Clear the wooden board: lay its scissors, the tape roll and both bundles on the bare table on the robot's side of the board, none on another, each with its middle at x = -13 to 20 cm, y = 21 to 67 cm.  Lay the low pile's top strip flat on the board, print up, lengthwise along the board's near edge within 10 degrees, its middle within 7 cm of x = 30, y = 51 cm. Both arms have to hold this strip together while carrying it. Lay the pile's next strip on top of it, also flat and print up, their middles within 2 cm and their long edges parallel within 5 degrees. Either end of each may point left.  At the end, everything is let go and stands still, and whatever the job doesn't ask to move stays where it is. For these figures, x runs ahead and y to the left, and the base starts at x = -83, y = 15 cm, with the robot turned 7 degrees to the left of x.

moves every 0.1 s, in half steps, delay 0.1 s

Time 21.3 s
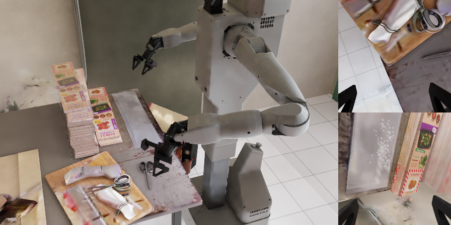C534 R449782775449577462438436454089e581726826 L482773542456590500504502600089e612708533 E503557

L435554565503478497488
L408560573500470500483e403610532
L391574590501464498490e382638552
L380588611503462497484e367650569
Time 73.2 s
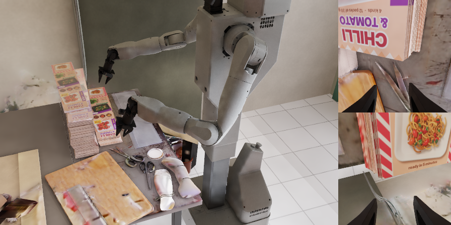C534 R387813796464591481411460476044e514746805 L431811649459591494586541531039e549770602 E503557

R498494499
R500494500
R500494500
hold
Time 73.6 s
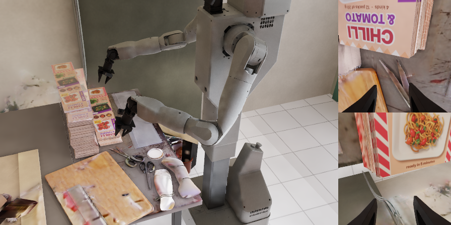C534 R386813796463591481412460476044e514746805 L431811649459591494586541531039e549771602 E503557

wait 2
R503512497 L500510506
R504524495 L500524511
R507538492 L501536518e520520551
R509546488 L503544525e524524564
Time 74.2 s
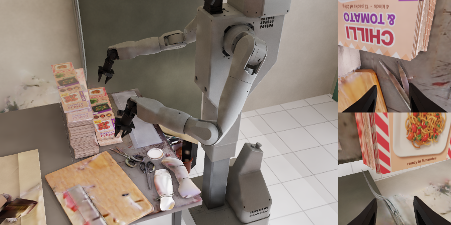C534 R386815797463591483412459476044e514747805 L429814649458590492585542530039e549772605 E503557

R510546485 L510548534
R508540486 L510542534
R503518493 L502520516e511508532
R500504494 L500504506e508504523
